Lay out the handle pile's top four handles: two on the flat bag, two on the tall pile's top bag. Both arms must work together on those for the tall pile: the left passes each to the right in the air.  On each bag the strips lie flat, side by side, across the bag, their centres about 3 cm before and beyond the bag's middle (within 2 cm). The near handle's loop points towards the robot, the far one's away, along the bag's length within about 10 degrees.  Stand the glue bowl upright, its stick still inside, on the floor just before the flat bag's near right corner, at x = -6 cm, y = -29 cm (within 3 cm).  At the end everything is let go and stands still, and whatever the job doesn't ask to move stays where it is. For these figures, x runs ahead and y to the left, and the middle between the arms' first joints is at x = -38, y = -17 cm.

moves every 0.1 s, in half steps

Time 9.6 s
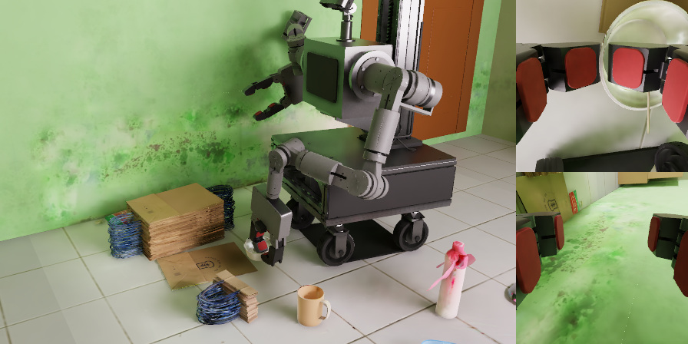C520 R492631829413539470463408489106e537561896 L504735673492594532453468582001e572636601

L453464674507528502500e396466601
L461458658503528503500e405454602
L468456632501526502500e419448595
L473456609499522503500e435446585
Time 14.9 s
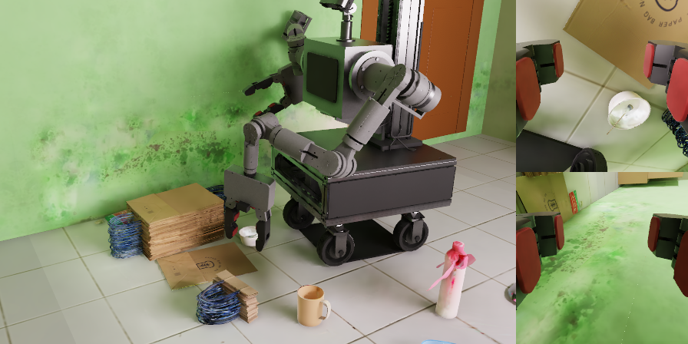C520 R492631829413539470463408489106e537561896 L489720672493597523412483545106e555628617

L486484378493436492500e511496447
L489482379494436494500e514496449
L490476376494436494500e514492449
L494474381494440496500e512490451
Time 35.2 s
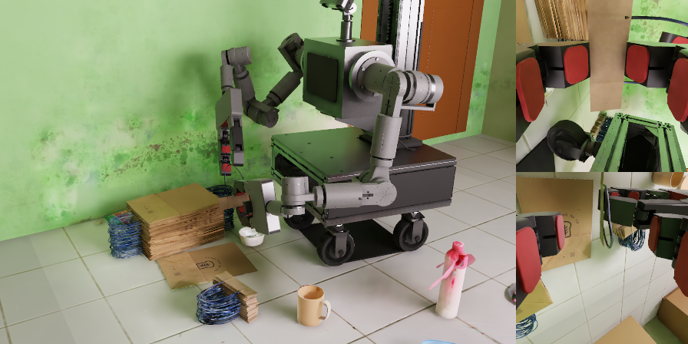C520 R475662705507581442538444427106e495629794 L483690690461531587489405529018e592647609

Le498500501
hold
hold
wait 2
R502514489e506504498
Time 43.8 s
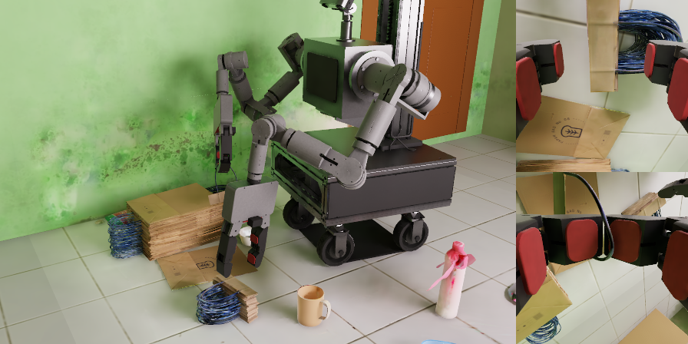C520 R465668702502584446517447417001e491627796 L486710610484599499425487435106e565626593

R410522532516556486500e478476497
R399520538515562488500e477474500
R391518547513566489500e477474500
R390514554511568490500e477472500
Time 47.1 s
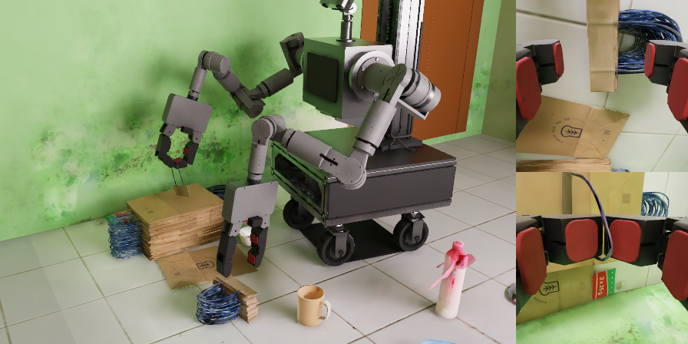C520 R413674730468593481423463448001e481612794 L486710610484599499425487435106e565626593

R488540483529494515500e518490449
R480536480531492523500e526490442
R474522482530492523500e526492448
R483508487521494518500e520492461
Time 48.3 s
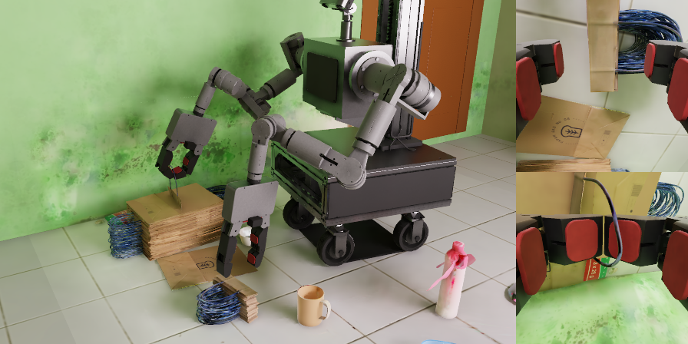C520 R414683728460592497429467438001e486613786 L486710610484599499425487435106e565626593

R591532559482508466500e496546565
R587520567480508469500e499548570
R570508564483508476500e503542563
R543504544489506487500e504526541
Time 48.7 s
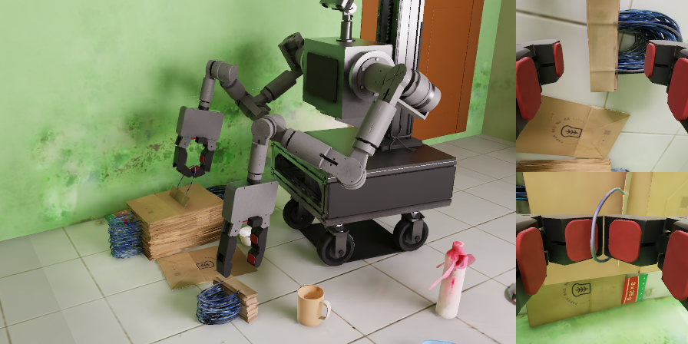C520 R430687741478597487420475446001e486621798 L486710610484599499425487435106e565626593

R515502518496502495500e502510516
R503500503
hold
hold
hold
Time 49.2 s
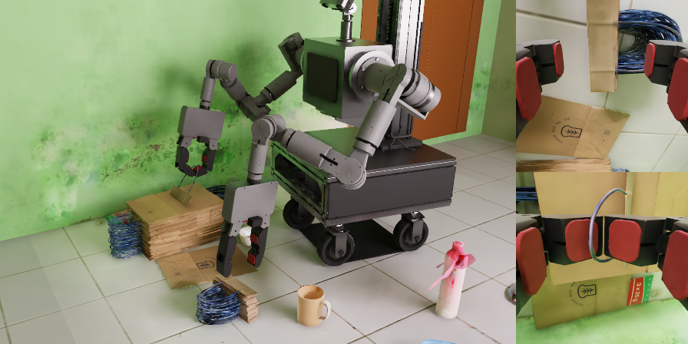C520 R432687742480597486419475446001e486623800 L486710610484599499425487435106e565626593

R522534515504500492500e508510504
R567596546514500480500e524532513
R581608556515500478500e529536515
R542552530507500489500e515518507
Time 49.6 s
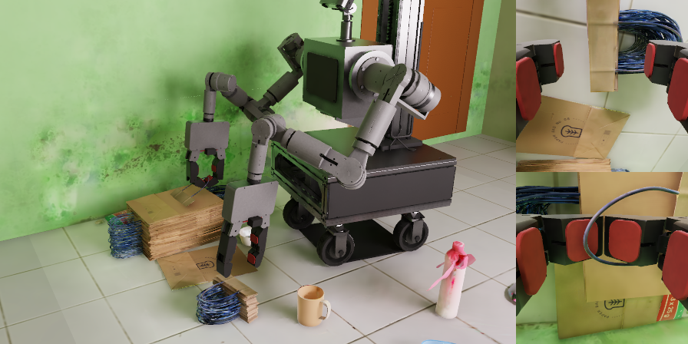C520 R444702750491599493417489445001e490627802 L486710610484599499425487435106e565626593

R508510506
hold
hold
hold
hold
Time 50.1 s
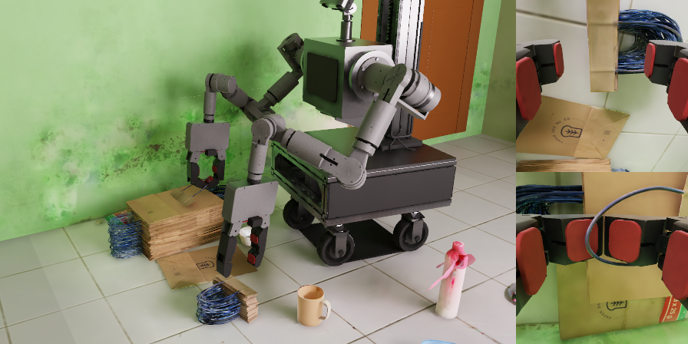C520 R444703750491599494417489445001e490627802 L486710610484599499425487435106e565626593

R497488497500500500540
R494478496500500500540
R494476494500500500540
R492476494500500500540
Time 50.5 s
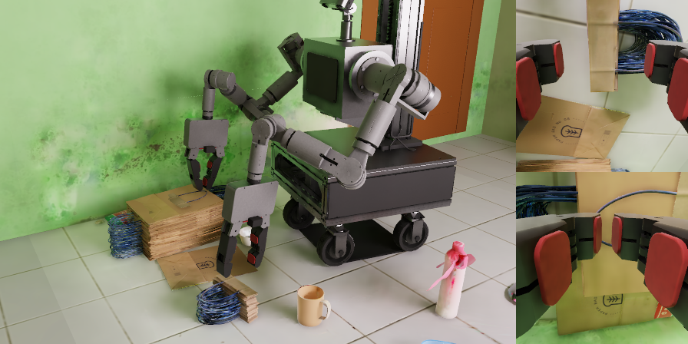C520 R442699749491599493417489445055e488625801 L486710610484599499425487435106e565626593

R491474493500500500540
R491474493500500500534
R490474491500500500523
R489474493500500500510
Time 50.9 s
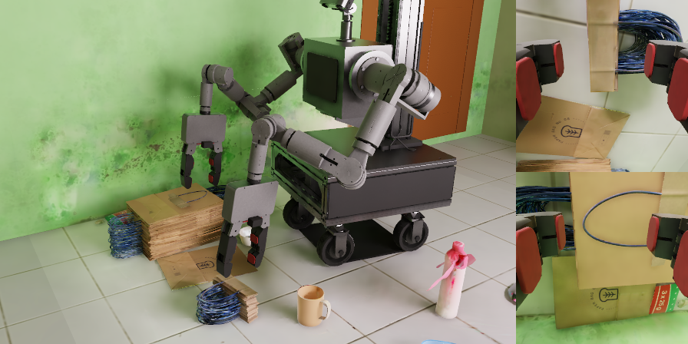C520 R440693748491599494417489445106e486621798 L486710610484599499425487435106e565626593

R489474493
R491474493
R491476493
R496486495
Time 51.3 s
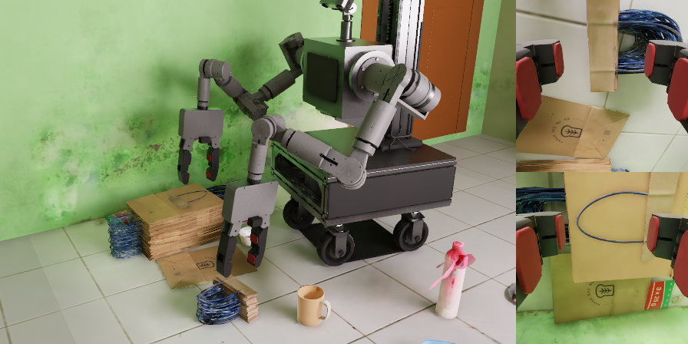C520 R438688746490599494417488445106e483618796 L486710610484599499425487435106e565626593

R499496498
hold
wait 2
R493502492e499498498
R470508470495500504500e498494494
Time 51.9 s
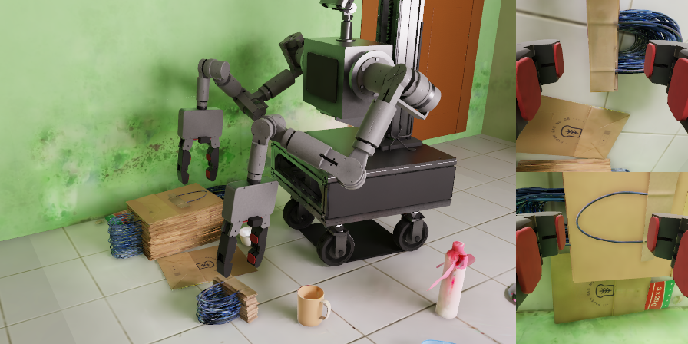C520 R437689745491599493417488445106e483617796 L486710610484599499425487435106e565626593

R442512444489502512500e499494492
R418514425487502517500e500492487
R401514418488500519500e498486484
R391510420487500522500e498486482
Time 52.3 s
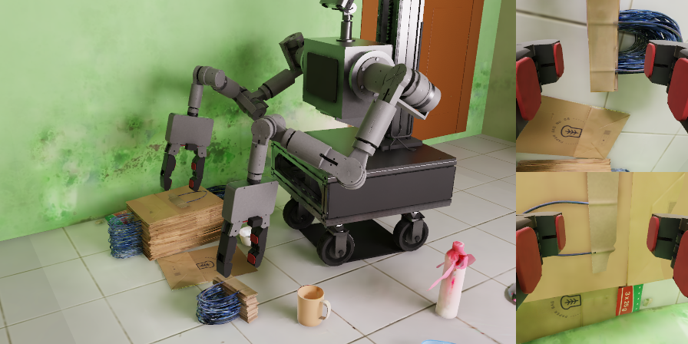C520 R419692729479596484419473448106e483615793 L486710610484599499425487435106e565626593

R391504426487500524500e500490483
R400500440491498522500e501490485
R423498455494498519500e500490487
R452498472496498512500e500496494
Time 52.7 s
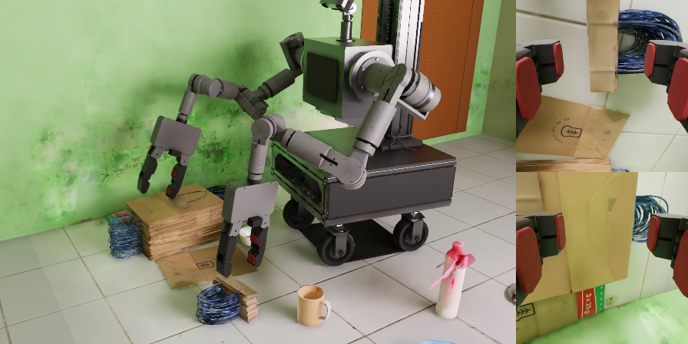C520 R400692718465591478425458449106e483613790 L486710610484599499425487435106e565626593

R481498490e499498498
hold
hold
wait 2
R503508501e503506501
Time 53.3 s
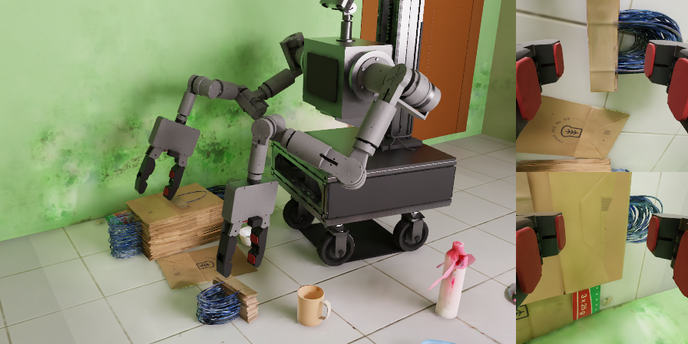C520 R399692717464590477425457449106e483613790 L486710610484599499425487435106e565626593

R508524506e507516508
R509526507e510520509
R506514504e506510504
hold
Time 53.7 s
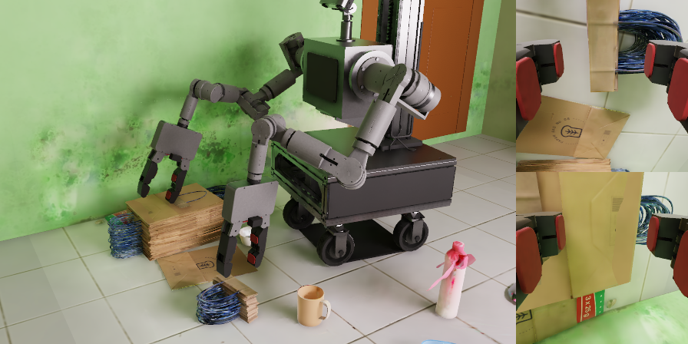C520 R401696718464591478425458449106e485616792 L486710610484599499425487435106e565626593

hold
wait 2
R509500507e503508508
R528500518e509526520
R529500522e512528521
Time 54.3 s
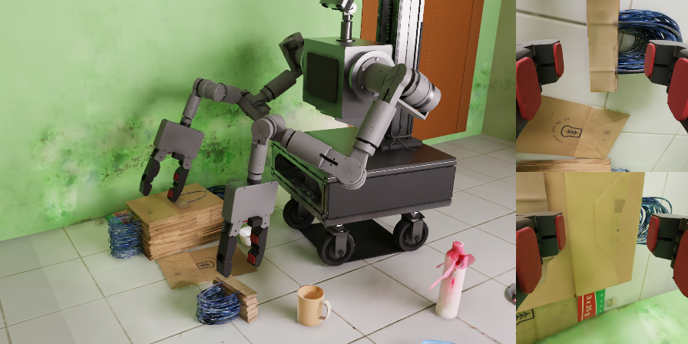C520 R404695720464590477426457449106e485618794 L486710610484599499425487435106e565626593

R516504516e506514511
R503500503
hold
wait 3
R505502502e501504504
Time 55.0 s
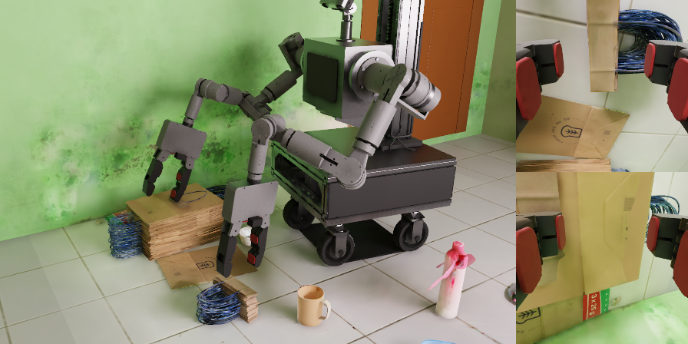C520 R405696721464591477425458449106e486620795 L486710610484599499425487435106e565626593

R512504509e505512509
R512502511e505512509
R509502507e504506505
hold
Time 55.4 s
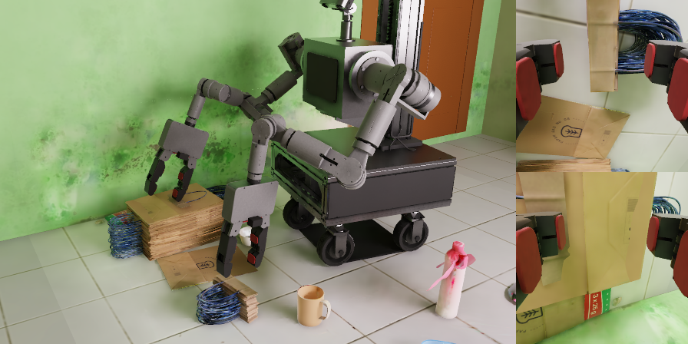C520 R407696722464590477426457449106e487622796 L486710610484599499425487435106e565626593

hold
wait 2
R503500503e501502502
R511500507e505508507
R513500508e505510507
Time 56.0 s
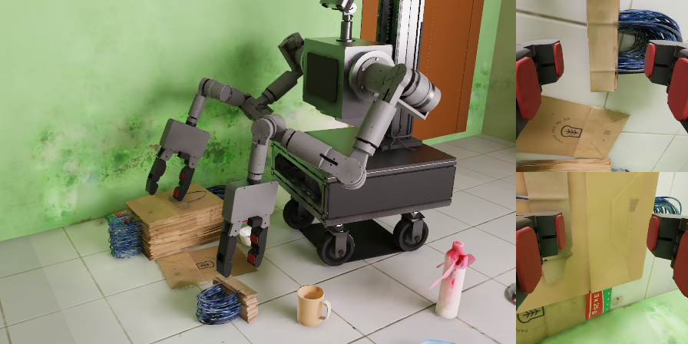C520 R408696723464590477426457449106e488623797 L486710610484599499425487435106e565626593

R506500506e503506503
hold
hold
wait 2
R490500491e495490491
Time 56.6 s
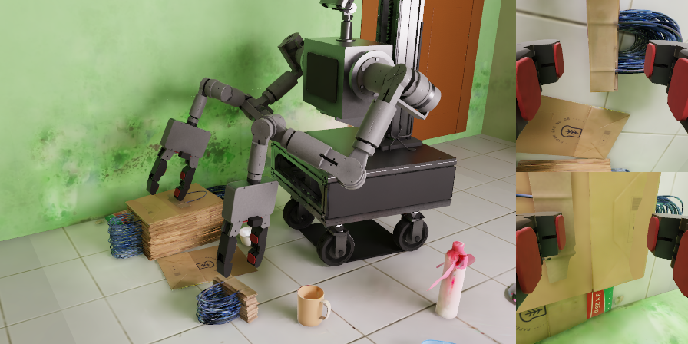C520 R408696724464591478425458449106e487622797 L486710610484599499425487435106e565626593

R465500472e484466472
R444496462e476448457
R454490465e481454464
R480496486e492478484
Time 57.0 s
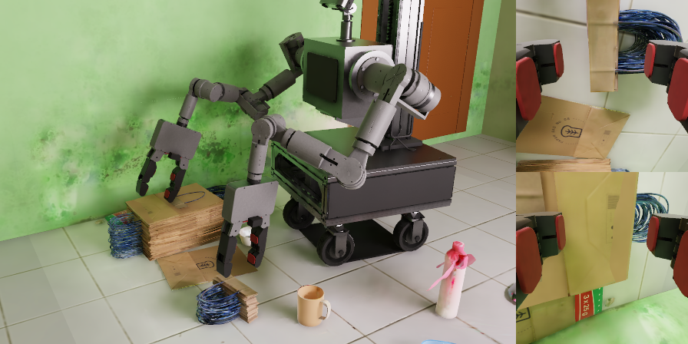C520 R399695718463590477425457449106e484615791 L486710610484599499425487435106e565626593

R496498495
hold
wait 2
R502504499e502502499
R505512502e503508503
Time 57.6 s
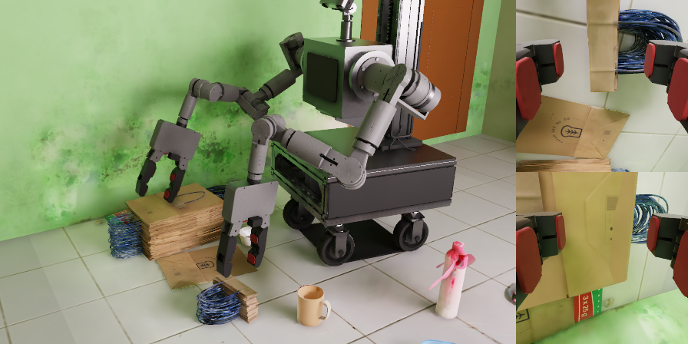C520 R400696718464590477425457449106e484615791 L486710610484599499425487435106e565626593

R504514505e504508505
R503506501e503504501
hold
hold
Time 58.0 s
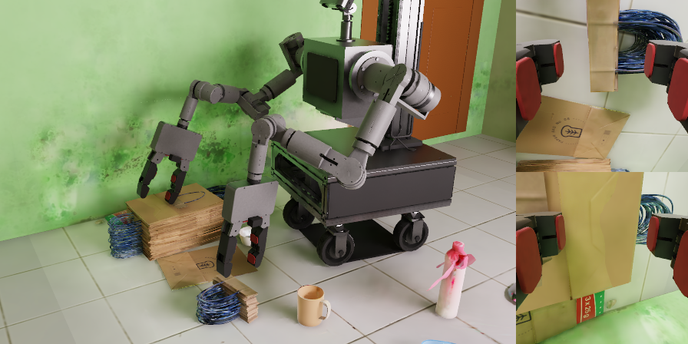C520 R400697718464591477425458449106e485617792 L486710610484599499425487435106e565626593

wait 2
R509500507e503508508
R528498518e509526520
R534502524e512530523
R518502515e507514513
